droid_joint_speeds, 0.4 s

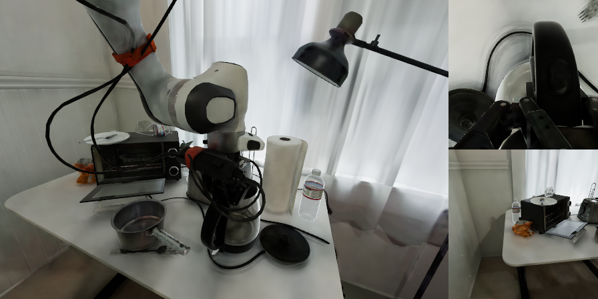R joints -9 0 -13 -144 1 145 -5, 431 -170 152, 1 0 -100, 28 96 1, 39. Camera 47 -302 460, 89 31 -34, 34 -94 4

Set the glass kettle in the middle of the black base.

[0.01, -0.29, 0.00, 0.04, -0.09, -0.34, 0.08, 1.00]
